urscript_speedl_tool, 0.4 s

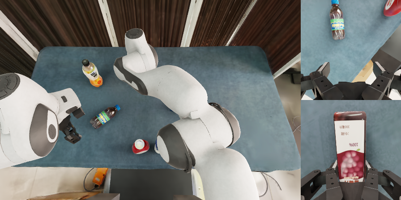R -62 836 497, 0 100 -1, -50 0 -86, 45. L -284 612 150, 0 100 0, 57 0 -82, 85. Camera 863, 0 92 39, 100 0 0

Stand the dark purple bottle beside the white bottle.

speedl(in_tool([0.027, -0.010, -0.155, -0.05, -0.09, -0.04]), a=5) # right
rq_move(239) # right
speedl(in_tool([0.000, 0.000, 0.000, 0.00, 0.00, 0.00]), a=5) # left
rq_move(1) # left
